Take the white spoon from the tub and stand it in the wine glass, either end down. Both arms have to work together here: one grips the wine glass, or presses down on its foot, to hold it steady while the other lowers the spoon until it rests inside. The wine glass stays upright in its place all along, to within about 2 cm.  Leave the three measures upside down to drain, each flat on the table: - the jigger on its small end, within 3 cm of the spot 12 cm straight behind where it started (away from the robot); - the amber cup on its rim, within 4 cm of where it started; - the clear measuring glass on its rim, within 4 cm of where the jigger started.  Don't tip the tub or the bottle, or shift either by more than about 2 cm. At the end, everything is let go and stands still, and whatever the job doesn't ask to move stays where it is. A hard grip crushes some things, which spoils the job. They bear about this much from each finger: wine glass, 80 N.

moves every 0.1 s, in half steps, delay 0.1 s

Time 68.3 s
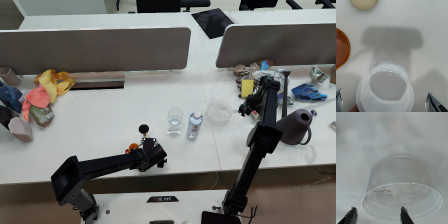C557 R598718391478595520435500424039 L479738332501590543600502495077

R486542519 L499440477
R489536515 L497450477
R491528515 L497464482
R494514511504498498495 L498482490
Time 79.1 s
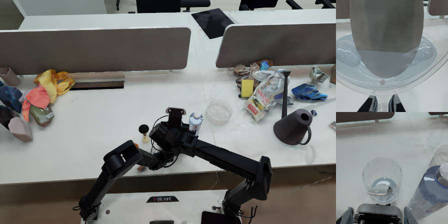C557 R514686356512551585599502485045 L511732376519515597598499481013

R626474543498524542500 L498500486500500500529
R636476546502524542500 L496496463498500501521
R635474540509522537500 L493504440496502506500
R632474528514518529500 L480494430492502512500
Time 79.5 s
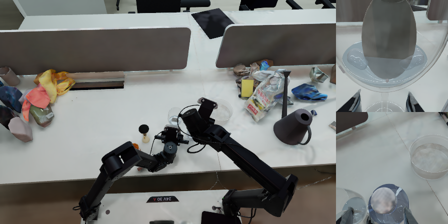C557 R537684362513557581592523469045 L510728372519513597598498482040

R629472520517516521500 L467484429487500516500
R605470513521514513500 L439468452483498522500
R578470507520510507500 L416466470480496525500
R544476506515506505500 L400456489480496525500
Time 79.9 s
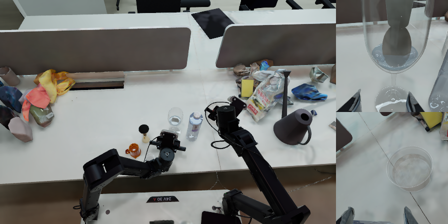C557 R562682364514554583585537462045 L501716361517519597598503482040

R522478506512504502500 L396452495479500524500
R509482507511502500500 L393454497480504519500
R507480506511502500500 L393462492480506519500
R508480508509504501500 L386484495476502516500
